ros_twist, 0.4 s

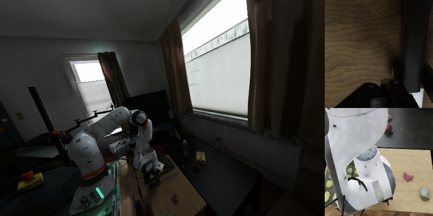R 356 67 44, -1 -1 -100, 9 100 -1, 23. Camera 255 -620 885, 37 90 -22, 89 -41 -18

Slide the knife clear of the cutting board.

twist: {linear: {x: 0.000, y: 0.000, z: -0.002}, angular: {x: 0.00, y: 0.00, z: 0.00}}
gripper: {position: 0.000}
